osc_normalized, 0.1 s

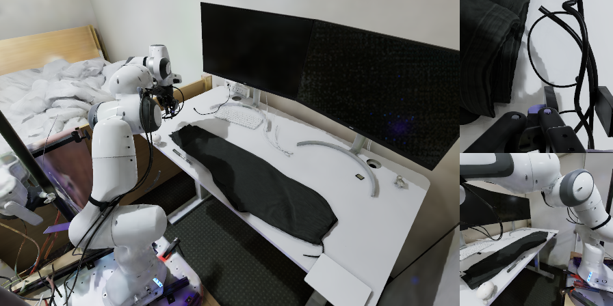R 514 528 95, -3 -4 -100, -23 97 -3, 36. Camera -37 -471 773, 53 53 -66, 70 -71 0

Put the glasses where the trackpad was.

[-0.074, 0.063, 0.015, 0.005, -0.007, 0.034, 1.00]
